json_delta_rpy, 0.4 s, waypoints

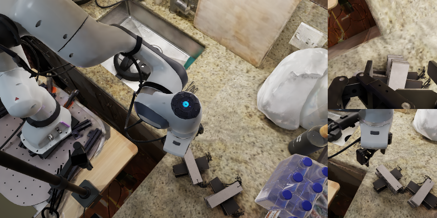R 519 192 263, 0 5 -100, 49 87 4, 79. Camera 627 -63 1157, -24 33 -91, 81 59 0

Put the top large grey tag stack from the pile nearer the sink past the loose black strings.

{"arm": {"position": {"x": 40.1, "y": -12.1, "z": -2.7}, "rotation": {"roll": -2.7, "pitch": 0.2, "yaw": -7.3}}}
